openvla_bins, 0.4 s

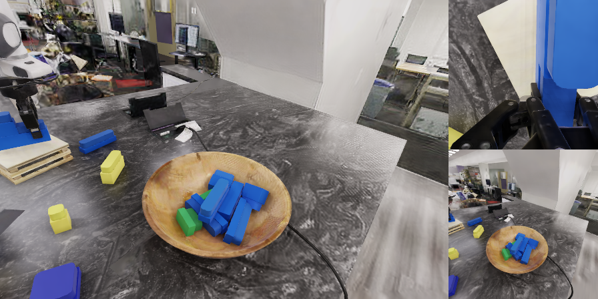R -555 -53 654, -10 84 53, -60 -48 64, 32. Camera 460, 10 -85 -52

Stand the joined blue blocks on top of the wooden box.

128 128 128 129 128 128 1
